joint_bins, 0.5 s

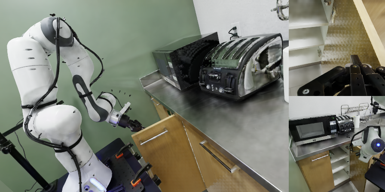R joints 36 17 5 -156 -91 132 -26, 338 111 191, 55 -49 -68, -51 -84 20, 0. Camera 129 -585 658, 36 87 -34, 79 -48 -38

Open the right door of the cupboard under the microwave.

126 125 126 122 123 129 132 1
